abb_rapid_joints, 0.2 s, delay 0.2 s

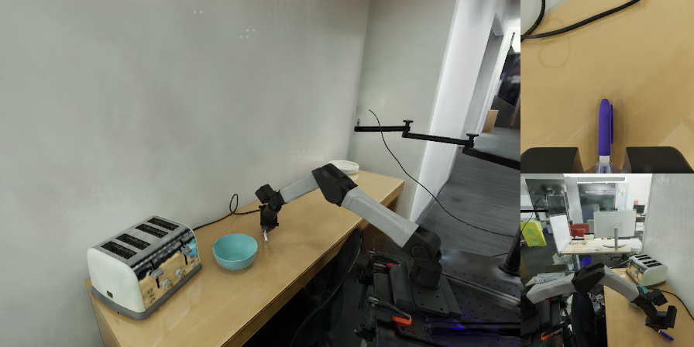R joints -25 162 124 -16 17 36, 550 -280 24, 39 -51 -77, -88 -45 -15, 8. Camera 224 675 673, 32 -88 -34, -94 -34 0
MoveAbsJ [-24.6,162.1,124.3,-15.7,17.3,35.6], vmax, fine, tool0;
g_MoveTo 7.8;

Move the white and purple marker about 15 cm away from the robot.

MoveAbsJ [-24.0,166.5,132.2,-18.0,15.1,34.7], vmax, fine, tool0;
g_MoveTo 0.0;
